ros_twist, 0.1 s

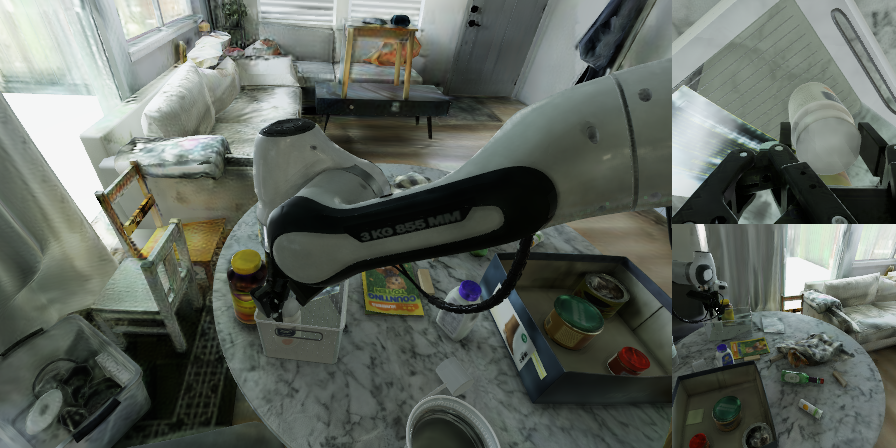R 695 292 96, -1 3 -100, -19 98 3, 53. Camera 366 465 595, 61 -49 -63, -60 -80 5

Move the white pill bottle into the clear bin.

twist: {linear: {x: 0.000, y: -0.004, z: -0.002}, angular: {x: 0.04, y: 0.01, z: 0.00}}
gripper: {position: 0.059}
